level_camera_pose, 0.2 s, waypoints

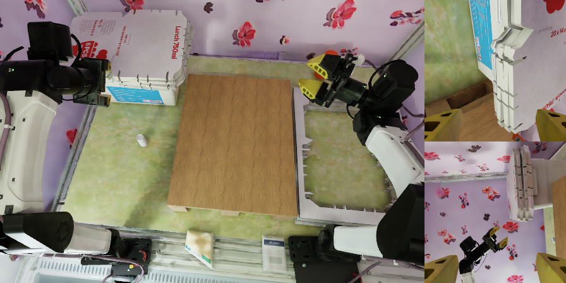R 231 493 414, -85 1 53, -1 100 -3, 60. L -284 513 404, 10 80 59, 12 -60 79, 57. Camera 803, -1 91 41, 100 2 0
R558623354415501553499600497060 L429628351510580559512440579057

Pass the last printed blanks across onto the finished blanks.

done
